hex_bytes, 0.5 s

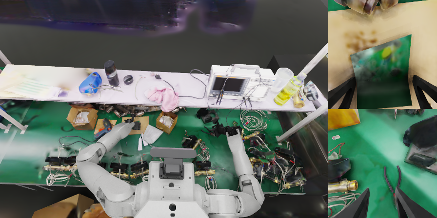R 434 1362 690, -50 72 48, 72 4 70, 40. L -228 1483 768, 7 93 37, 100 -5 -8, 86. Camera 1502, 2 84 54, 100 -3 0

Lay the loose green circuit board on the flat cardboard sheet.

9B855982879975090B89C88B8236B880980B812000
